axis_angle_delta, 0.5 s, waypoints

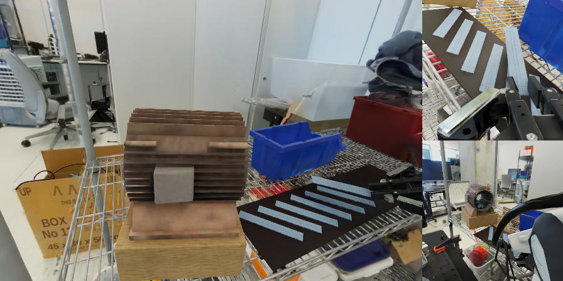R 542 -82 78, 58 70 -43, 82 -50 29, 22. Camera 267 423 365, 87 -27 -42, -26 -96 7

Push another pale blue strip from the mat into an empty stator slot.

position: -1.8 7.6 5.2; rotation: -0.30 -0.86 0.41 14.2; gripper: 0.0
